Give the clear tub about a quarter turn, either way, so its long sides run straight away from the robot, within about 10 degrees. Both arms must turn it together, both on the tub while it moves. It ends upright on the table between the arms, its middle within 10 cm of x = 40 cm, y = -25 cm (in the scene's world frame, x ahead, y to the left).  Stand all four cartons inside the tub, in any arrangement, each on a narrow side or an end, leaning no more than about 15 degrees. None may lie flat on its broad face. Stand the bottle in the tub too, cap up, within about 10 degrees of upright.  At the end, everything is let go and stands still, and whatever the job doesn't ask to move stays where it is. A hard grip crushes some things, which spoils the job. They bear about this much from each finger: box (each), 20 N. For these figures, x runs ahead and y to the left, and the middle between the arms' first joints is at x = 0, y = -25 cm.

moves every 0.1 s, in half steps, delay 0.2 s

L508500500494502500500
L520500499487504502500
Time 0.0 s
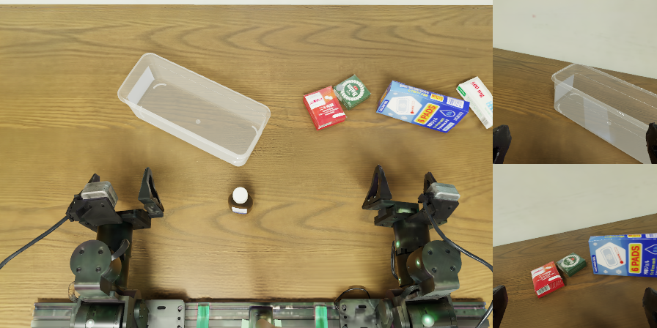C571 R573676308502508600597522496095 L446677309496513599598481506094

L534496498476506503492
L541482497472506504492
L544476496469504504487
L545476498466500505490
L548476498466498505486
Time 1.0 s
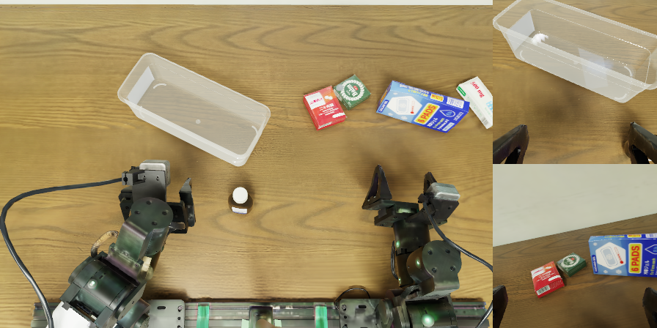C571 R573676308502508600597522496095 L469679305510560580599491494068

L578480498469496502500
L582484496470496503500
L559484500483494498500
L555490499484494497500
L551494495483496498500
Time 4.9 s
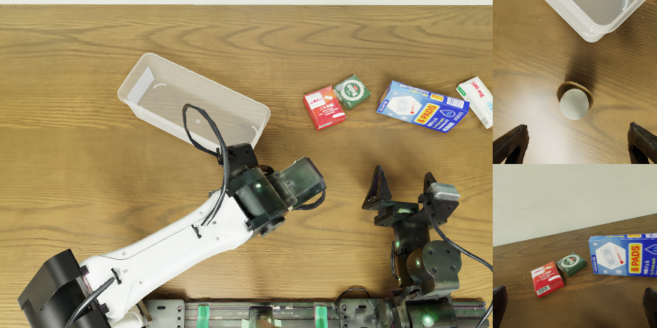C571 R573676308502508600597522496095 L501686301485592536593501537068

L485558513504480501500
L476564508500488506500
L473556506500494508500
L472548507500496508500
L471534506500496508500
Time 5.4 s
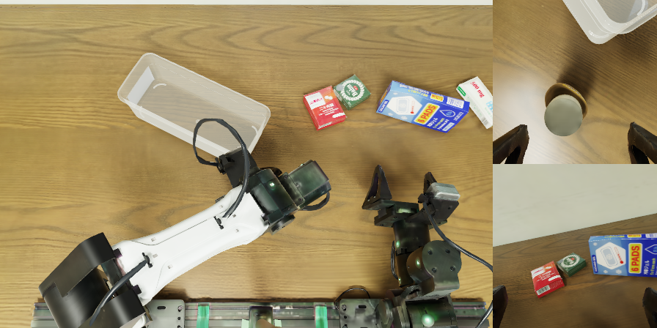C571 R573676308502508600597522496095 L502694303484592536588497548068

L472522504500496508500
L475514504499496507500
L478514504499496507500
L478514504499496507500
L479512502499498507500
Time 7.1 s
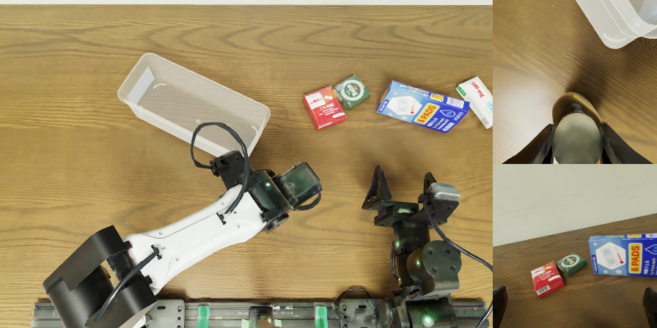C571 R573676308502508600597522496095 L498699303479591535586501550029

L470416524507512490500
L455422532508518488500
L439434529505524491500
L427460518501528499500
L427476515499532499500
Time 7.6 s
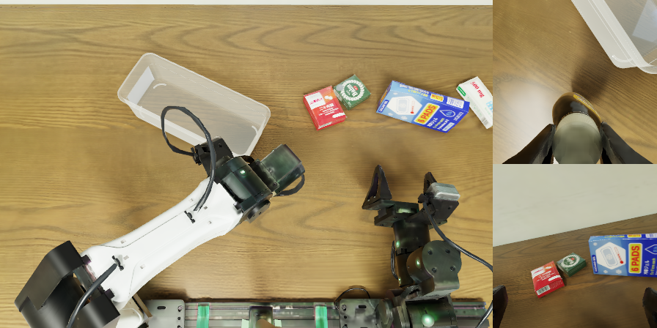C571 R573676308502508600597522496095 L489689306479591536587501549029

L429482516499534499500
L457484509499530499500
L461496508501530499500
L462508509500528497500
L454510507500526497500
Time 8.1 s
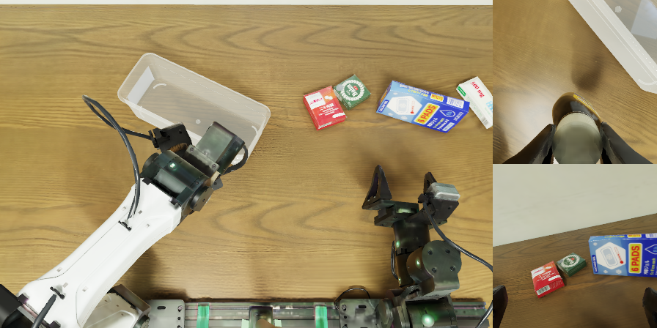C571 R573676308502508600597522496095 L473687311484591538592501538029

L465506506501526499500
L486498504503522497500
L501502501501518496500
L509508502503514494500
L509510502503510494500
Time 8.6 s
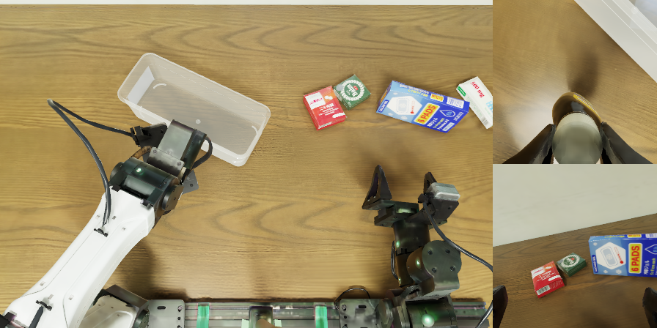C571 R573676308502508600597522496095 L464691312485591538595503531029

L508510500503508494500
L509506502503506494500
L509506502503506494500
L509506502503504494500
L507508501503504494500
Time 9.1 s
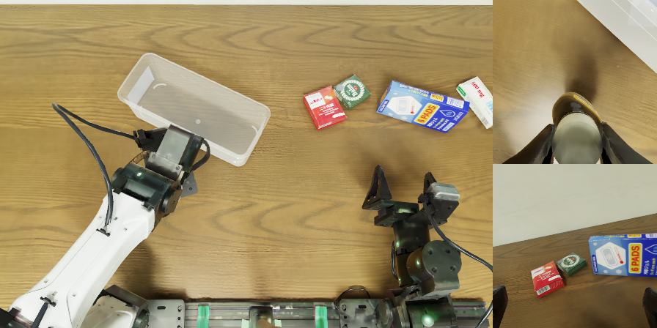C571 R573676308502508600597522496095 L463695312487591539596502528029

L509504502503504494500
L509498502503504494500
L510494504503504494500
L510494504503504494500
L510494504503504494500
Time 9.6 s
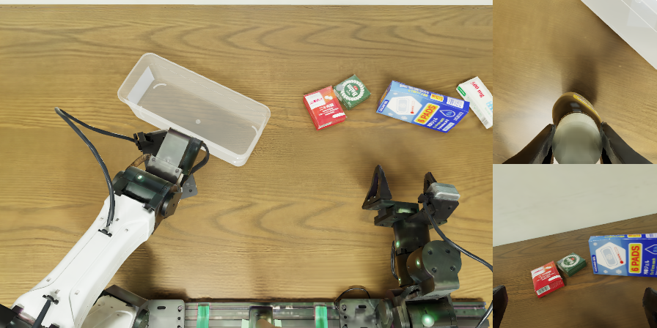C571 R573676308502508600597522496095 L463697312487591539596502528029

L510492504501504496500
L507494501
L506492503
L504492504
L503492503
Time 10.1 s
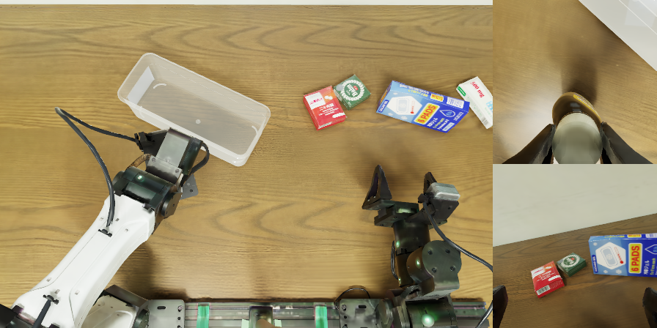C571 R573676308502508600597522496095 L464697312488591539596501527029

L502492504
L502492504
L502492504
L502492504
L502494504
L502494504
L500496503
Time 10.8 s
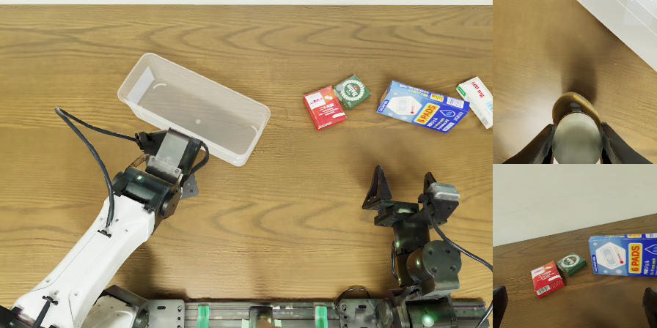C571 R573676308502508600597522496095 L464697312489591539597500526029

hold
hold
hold
R490500505496494496500 L500498500500500500528
R481498509493488493500 L500500500500500500527
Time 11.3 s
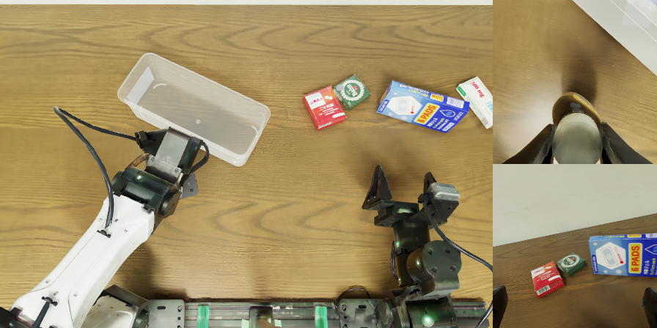C571 R573676308502508600597522496095 L464696312489591540597500526029

R461496519485478487481 L499486499500500500514
R447482525484470482481 L497474494
R436470531485464481482 L500446497
R434464537486462479491 L501426501
R449468527492472485500 L502446504
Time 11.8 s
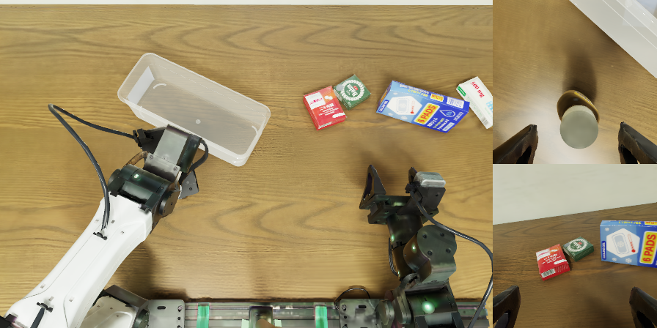C571 R568679311493520598599516504075 L464692312489591539597500526055

R449468529492470485481 L497450519501492499500
R445466534492468485481 L487452526496482502500
R452468532495472487491 L490462529497480500500
R445472537494468486490 L485488543497470500500
R438474541491466483490 L476508551493460502500
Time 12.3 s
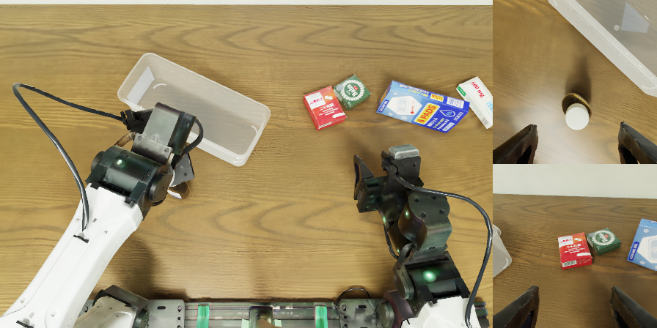C571 R558679317478535591597508521050 L464677315489591541596498529055

R426472552488460481495 L468520565493452502485
R423476552486458479500 L466526567493448502485
R425480553486456479500 L464530567494446500493
R422476556488454481500 L464534567496444502500
R421480558489454482500 L464540567496444502500
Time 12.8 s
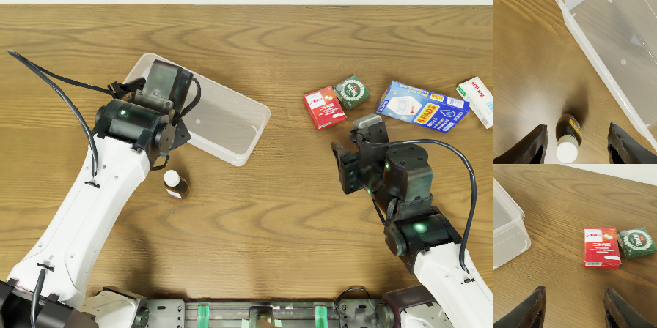C571 R545680327463554575590501543041 L459676329479591535584499554041

R418482558489454482500 L461544567497444500500
R421484555489454482500 L459552566499444501500
R422486556489456485500 L456558563499446501500
R440482543497466492500 L468550541496460502500
R437488543497466492500 L468558533496466502500
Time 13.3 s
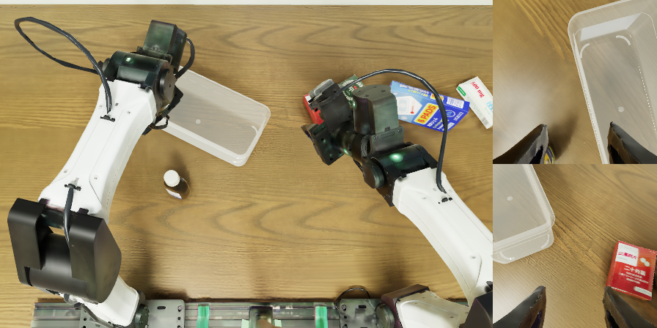C571 R533681337454570555577499564041 L453681343471592527565498576041

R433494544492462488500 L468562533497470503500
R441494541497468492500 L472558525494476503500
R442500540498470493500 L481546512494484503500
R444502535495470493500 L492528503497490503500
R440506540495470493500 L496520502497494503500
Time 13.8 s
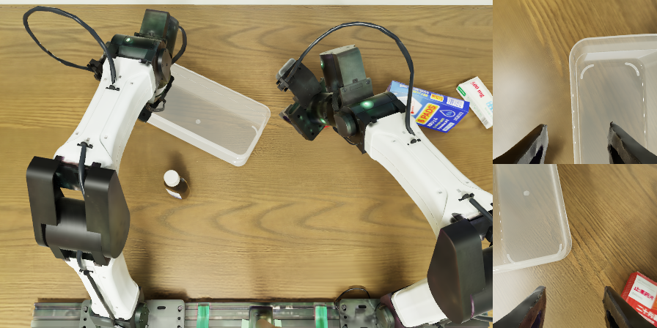C571 R522683345451578539563500578041 L448689350467592521550498587041

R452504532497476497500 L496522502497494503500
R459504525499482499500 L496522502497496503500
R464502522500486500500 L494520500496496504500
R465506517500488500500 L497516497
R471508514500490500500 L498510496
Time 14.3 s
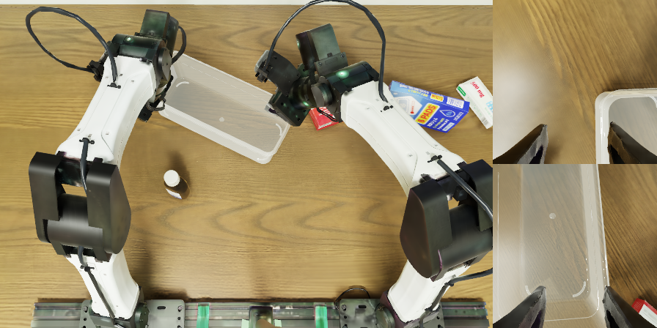C571 R515686351451583528552501585041 L447690351466592520547498588041

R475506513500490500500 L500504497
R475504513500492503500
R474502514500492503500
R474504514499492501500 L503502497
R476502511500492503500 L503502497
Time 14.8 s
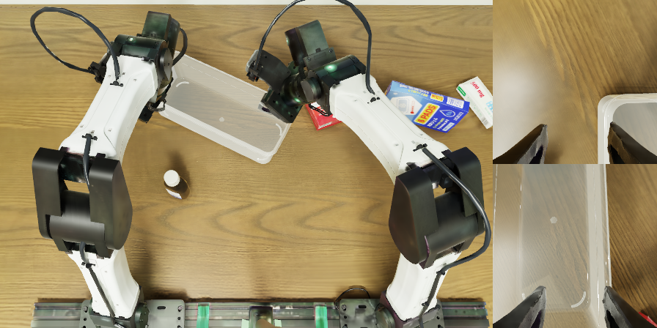C571 R511689352452584525548502587041 L447691351465592519546499589041

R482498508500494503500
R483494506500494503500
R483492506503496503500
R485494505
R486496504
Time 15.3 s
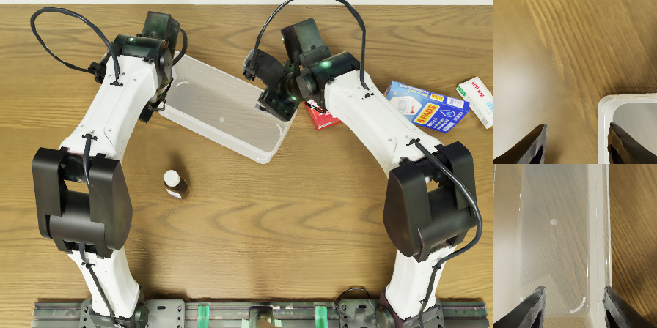C571 R510690353452584524547502588041 L447691351465592519546499589041

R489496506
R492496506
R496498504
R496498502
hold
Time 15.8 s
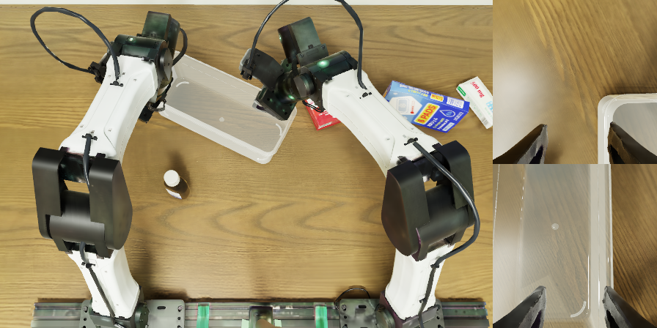C571 R509690354451584524546502589041 L447691351465592519546499589041

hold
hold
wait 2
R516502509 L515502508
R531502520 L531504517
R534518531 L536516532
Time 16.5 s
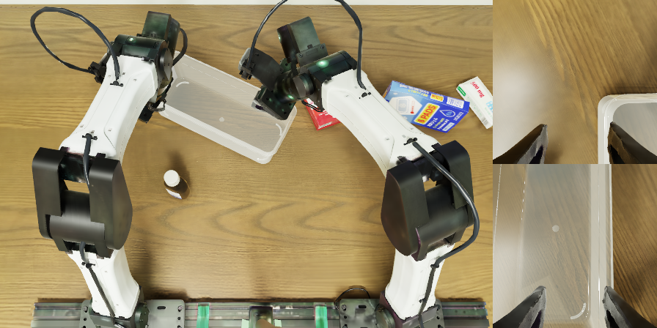C571 R508690354450583524545502589041 L447692351465592518546500589041

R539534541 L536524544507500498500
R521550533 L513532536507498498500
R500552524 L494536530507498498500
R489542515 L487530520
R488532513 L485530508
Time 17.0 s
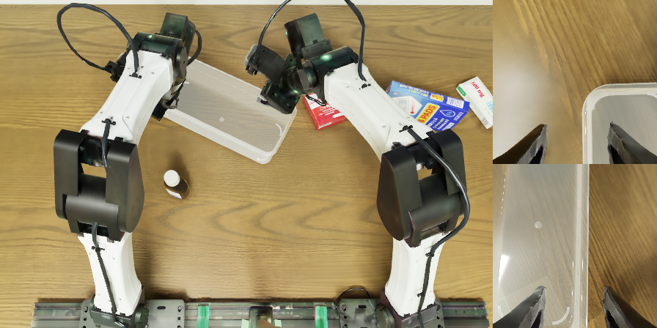C571 R511695360450583524545501589041 L452698356465592518547501588041

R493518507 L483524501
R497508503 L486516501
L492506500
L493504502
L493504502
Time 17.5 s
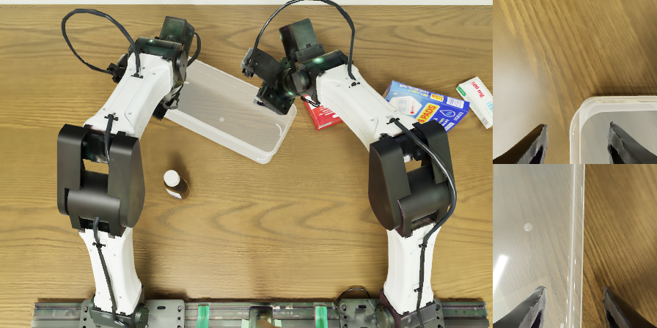C571 R509701362450583524544501590041 L451702357465592519546499589041

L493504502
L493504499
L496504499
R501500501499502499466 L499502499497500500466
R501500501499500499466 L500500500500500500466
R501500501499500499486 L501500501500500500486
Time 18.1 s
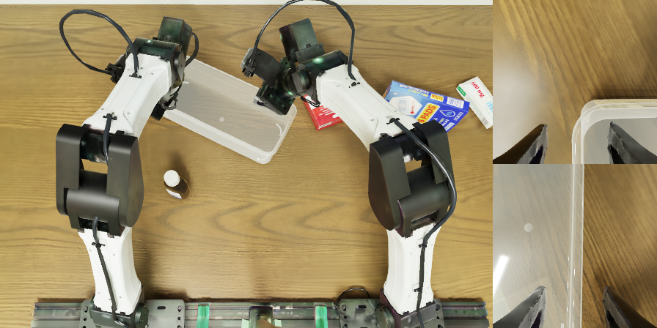C571 R509701362450583524545502589030 L450703357465592519546499589031

hold
hold
R503502500
R504490498 L501486501
R504478496500502500500 L501474501
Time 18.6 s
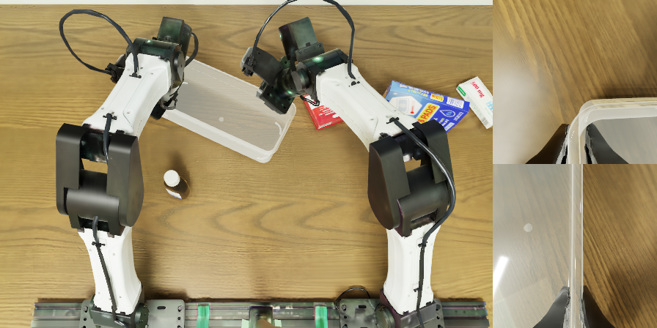C571 R509700362450583523545502589008 L450703358465592519547499588010

R512470475500514500500 L509466505503512500490
R518466457503524500500 L516462512506524500490
R526466432504538498500 L528464514506536500491
R533466419504546498500 L536466511504544498491
R525468434506536497500 L530468506506536500491
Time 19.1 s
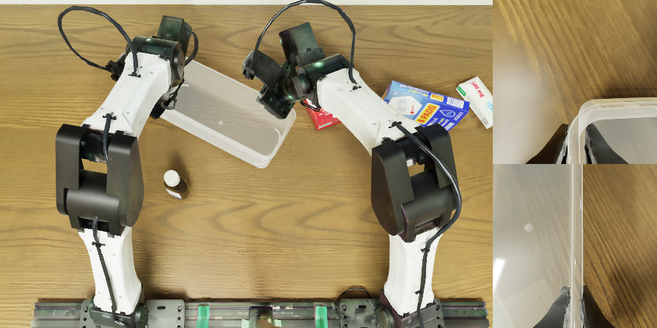C571 R510700358450583524551505586008 L450702357466592519553502585010

R519470431506536500500 L530468503506536500491
R518472427508540500500 L534468504507540501491
R517472437507534501500 L530466503507534501491
R515472433506536500500 L536466502507536501491
R515476427508540500500 L540466504510540501491
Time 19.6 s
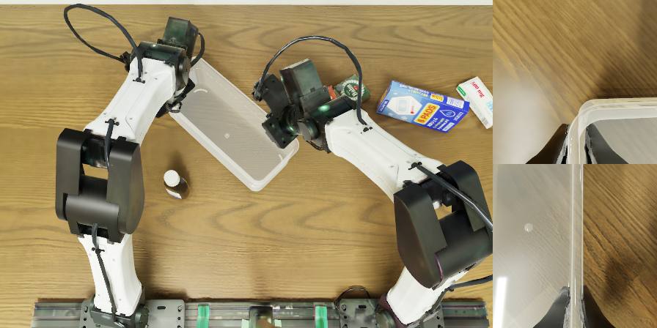C571 R514699343460585535572505570008 L457702358473593525573502569010

R514476440507534501500 L533468503509532502491
R512476436507536501500 L541466502509536502491
R511478429509542502500 L548466503510540501491
R510478441509534502500 L540466501511532502491
R508480440509536502500 L547466499511536502491
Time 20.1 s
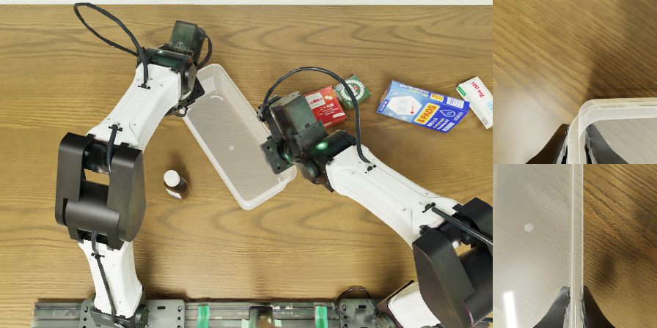C571 R516698330470585543586505551008 L463702358481594530587501550010

R505482432507542501500 L555468499510540501491
R506482419507548501500 L569466495509548502491
R506482427509548502500 L569464495511546502491
R506484446510538504500 L556464497513536501491
R504488457510532504500 L548466498514530502491
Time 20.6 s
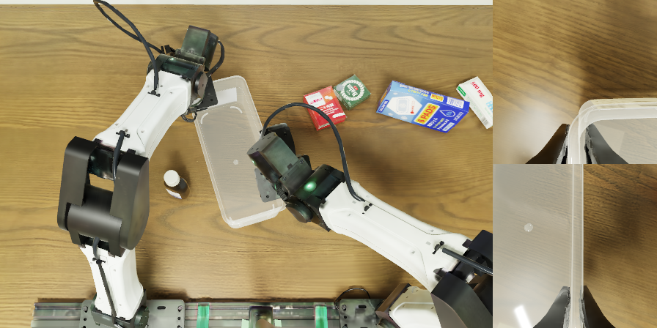C571 R516698314486586549597503523008 L474703357493594533598500522010

R505492464510526504500 L545470498513526501491
R506494470509524502500 L541472497513522501491
R506494476509520502500 L535474497511518502491
R505494483509514502500 L525476499510514501491
R505500491509510502500 L518482501510508501491
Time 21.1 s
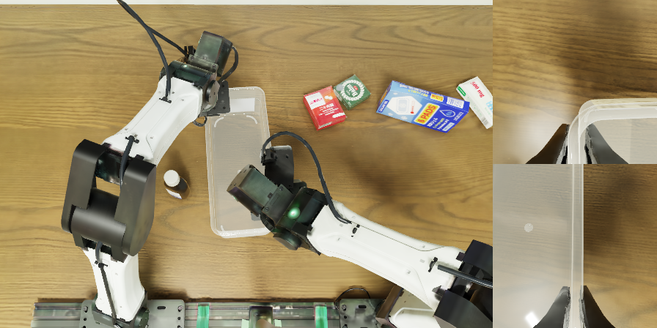C571 R515698306494585552600503507008 L481703356498594535600500506010

R507506495507506501500 L511488502510504501491
R507510498507504498500 L510492501510502501491
R506514497506502500500 L508498500509502502491
R507514495 L507498498507502501491
R507510495 L506498497
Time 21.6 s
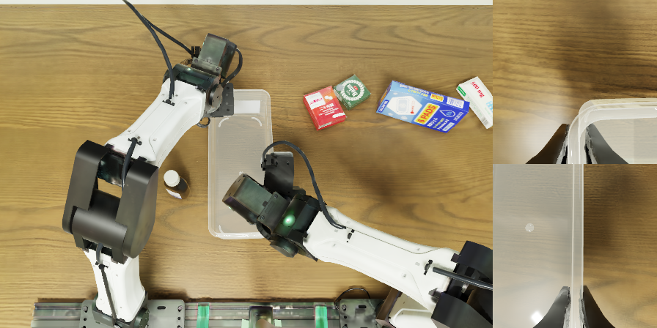C571 R515699305496585553600503502008 L483703356501593537600499501010

R507508493 L505498494
R507506493 L505498494
R507506493 L505498494
R507506493 L505498494
R507504495 L504498496
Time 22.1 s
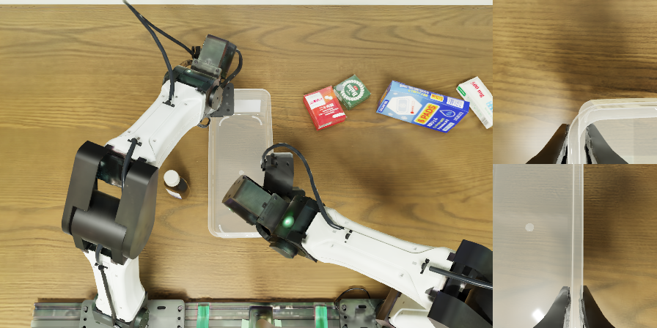C571 R515700305496584554600503502008 L483703356501592539600499500010

R505502494 L504498496
R505502494 L504498496
R504500496 L503498497
R503500497
hold
